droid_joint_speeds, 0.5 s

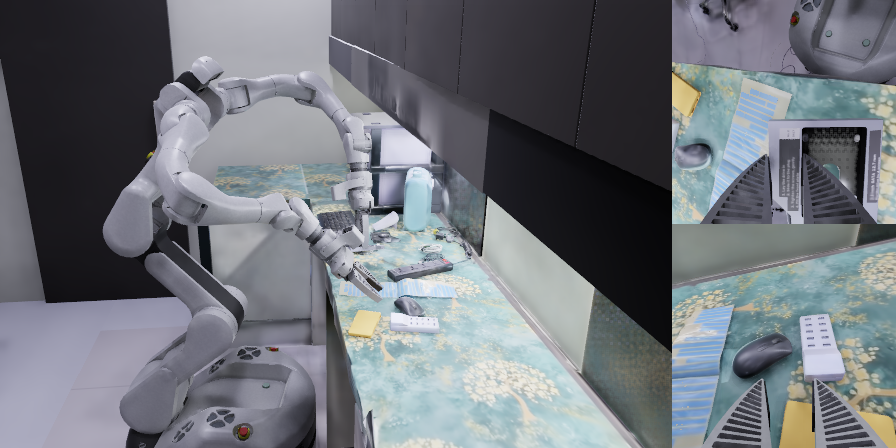R joints -15 -75 -67 -128 99 -10 -50, 556 -211 82, 70 8 -71, 2 -100 -10, 49. L joints -50 48 123 -104 4 -15 -43, 494 70 115, 10 -34 -93, -36 86 -35, 34. Camera 618 -1758 854, -11 93 -34, 99 12 0

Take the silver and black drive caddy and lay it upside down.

[-0.55, -0.02, -0.22, -0.24, -0.89, 0.80, -0.09, 0.58, 0.09, 0.28, -0.07, 0.01, 0.23, -0.33, 0.47, 0.85]
